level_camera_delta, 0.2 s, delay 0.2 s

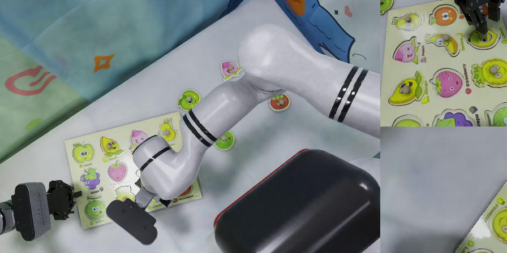R -86 815 -21, -13 98 -16, -81 -1 58, 27. L -266 817 -20, 44 87 21, 15 16 -98, 0. Camera 864, 0 99 17, 100 0 0

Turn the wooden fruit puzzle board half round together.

R556499487510565482507 L483498543519569539534
